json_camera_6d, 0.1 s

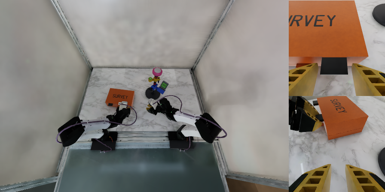R 29 94 945, -80 -7 60, 42 -78 46, 22. L -165 99 978, 11 -44 89, 99 13 -6, 51. Camera 969, 2 -50 -87
{"right": {"position": [0.029, 0.094, 0.945], "rotation": [-0.434, -0.618, -0.655, 0.417, -0.783, 0.462], "gripper": 0.022}, "left": {"position": [-0.165, 0.099, 0.978], "rotation": [0.089, -0.886, -0.454, 0.990, 0.129, -0.058], "gripper": 0.051}}

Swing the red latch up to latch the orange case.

{"right": {"position": [0.029, 0.094, 0.945], "rotation": [-0.435, -0.617, -0.656, 0.416, -0.784, 0.461], "gripper": 0.022}, "left": {"position": [-0.165, 0.094, 0.974], "rotation": [0.085, -0.880, -0.467, 0.991, 0.124, -0.053], "gripper": 0.052}}
